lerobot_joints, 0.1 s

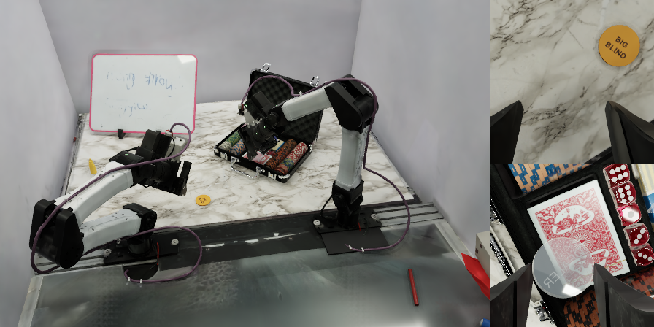R joints 39 93 56 -16 10 8, 310 -84 62, 55 24 -80, 43 -90 3, 49. L joints -39 28 24 -40 -5 -4, 153 198 90, 61 -39 -69, -54 -84 -1, 69. Camera -797 143 928, 77 -13 -63, -17 -99 0
{"right_j1.pos": 39.0, "right_j2.pos": 93.2, "right_j3.pos": 55.8, "right_j4.pos": -16.5, "right_j5.pos": 9.5, "right_j6.pos": 8.4, "right_grip.pos": 57, "left_j1.pos": -39.3, "left_j2.pos": 28.0, "left_j3.pos": 24.3, "left_j4.pos": -39.7, "left_j5.pos": -4.6, "left_j6.pos": -3.8, "left_grip.pos": 80}

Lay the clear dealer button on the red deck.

{"right_j1.pos": 33.6, "right_j2.pos": 92.5, "right_j3.pos": 55.7, "right_j4.pos": -12.8, "right_j5.pos": -0.6, "right_j6.pos": -3.0, "right_grip.pos": 50, "left_j1.pos": -43.9, "left_j2.pos": 34.3, "left_j3.pos": 22.0, "left_j4.pos": -30.1, "left_j5.pos": -1.9, "left_j6.pos": -2.0, "left_grip.pos": 81}
